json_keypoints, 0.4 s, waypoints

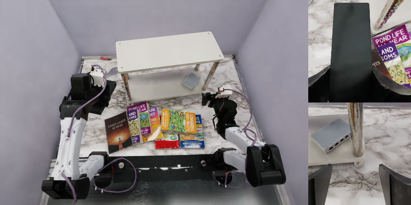R 345 -282 146, 99 7 -12, 7 -100 0, 78. L 275 277 264, 75 -17 -64, -24 -97 -2, 57. Camera -146 52 945, 49 -2 -87, -3 -100 0
{"right": {"points": [226.4, -290.3, 160.0, 342.0, -233.5, 145.9, 348.5, -331.2, 145.7]}, "left": {"points": [185.0, 298.0, 341.0, 265.6, 240.2, 263.4, 284.0, 314.5, 264.8]}}

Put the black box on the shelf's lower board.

{"right": {"points": [226.4, -290.3, 160.1, 342.0, -233.7, 145.9, 348.5, -330.9, 145.8]}, "left": {"points": [113.7, 247.1, 302.0, 202.2, 207.3, 225.2, 209.3, 267.0, 225.9]}}
